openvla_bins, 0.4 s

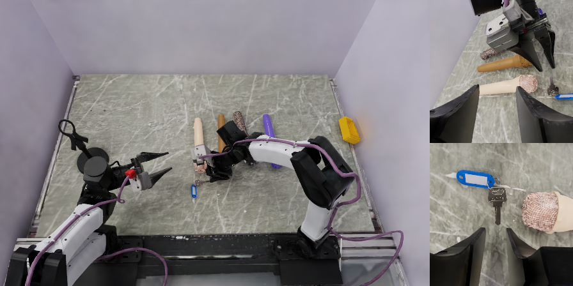R -15 114 1001, -70 48 52, -22 -84 49, 25. L -146 56 869, 94 -28 20, 26 96 9, 43. Camera 964, 3 -51 -86

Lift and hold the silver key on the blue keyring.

122 133 133 127 128 127 69 128 128 128 128 128 128 123
